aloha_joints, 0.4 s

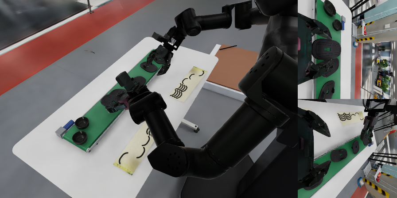R joints -47 -51 56 -99 -40 44 29, 522 -140 96, 32 56 -76, 87 -50 0, 96. L joints -29 32 -45 -98 63 28 46, 596 137 84, 82 -3 -57, -3 -100 1, 80. Camera 113 645 799, 33 -62 -72, -88 -47 0
[-0.503, 0.564, -0.779, -1.704, 1.095, 0.491, 0.806, 0.83, -0.826, -0.889, 0.974, -1.728, -0.691, 0.768, 0.509, 1.00]

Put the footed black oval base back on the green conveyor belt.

[-0.612, 0.547, -0.727, -1.536, 1.150, 0.623, 0.701, 0.72, -0.921, -0.765, 1.031, -1.521, -0.593, 0.685, 0.641, 1.00]
